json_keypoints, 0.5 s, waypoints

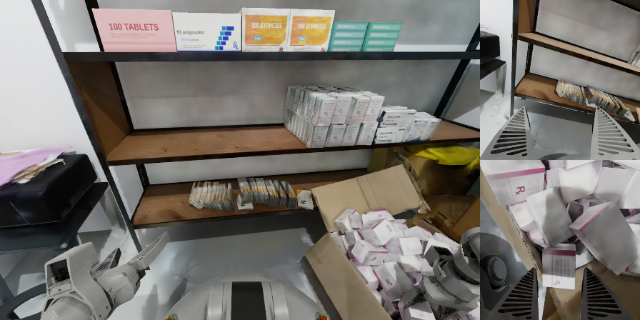R 163 -543 -310, 10 -10 -99, -31 -95 6, 83. L 199 269 -42, 92 2 -39, 14 -95 28, 119. Base. Camera -124 25 387, 87 -1 -49, -1 -100 0
{"right": {"points": [150.6, -531.4, -190.9, 178.8, -494.4, -313.0, 146.7, -592.2, -306.5]}, "left": {"points": [89.1, 266.7, 5.6, 208.9, 202.6, -22.2, 189.8, 334.8, -61.1]}, "base": [0.0, 0.0, 0.000]}

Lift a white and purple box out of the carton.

{"right": {"points": [157.4, -533.3, -210.9, 183.9, -501.7, -332.5, 155.3, -588.7, -326.8]}, "base": [-0.4, -0.1, 0.000]}
